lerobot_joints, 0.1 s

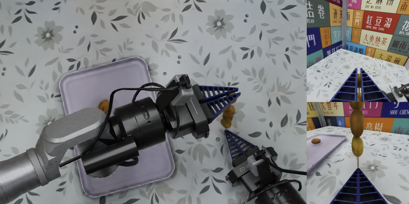R joints 13 -28 24 -90 13 -21 -63, 348 -149 39, 85 49 -20, 50 -87 0, 2. L joints -44 40 -61 -99 -3 -7 30, 387 -135 245, 33 -94 -4, -93 -33 16, 9. Camera 134 28 1151, 26 -1 -97, -3 -100 0
{"right_j1.pos": 12.7, "right_j2.pos": -28.5, "right_j3.pos": 24.1, "right_j4.pos": -89.8, "right_j5.pos": 13.1, "right_j6.pos": -20.7, "right_j7.pos": -62.8, "right_grip.pos": 1, "left_j1.pos": -44.4, "left_j2.pos": 39.9, "left_j3.pos": -61.2, "left_j4.pos": -99.0, "left_j5.pos": -3.0, "left_j6.pos": -7.1, "left_j7.pos": 29.9, "left_grip.pos": 9}

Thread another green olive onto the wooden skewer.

{"right_j1.pos": 12.6, "right_j2.pos": -28.1, "right_j3.pos": 24.0, "right_j4.pos": -88.6, "right_j5.pos": 13.1, "right_j6.pos": -21.6, "right_j7.pos": -63.0, "right_grip.pos": 0, "left_j1.pos": -43.3, "left_j2.pos": 39.8, "left_j3.pos": -62.4, "left_j4.pos": -97.9, "left_j5.pos": -3.2, "left_j6.pos": -6.2, "left_j7.pos": 30.0, "left_grip.pos": 7}
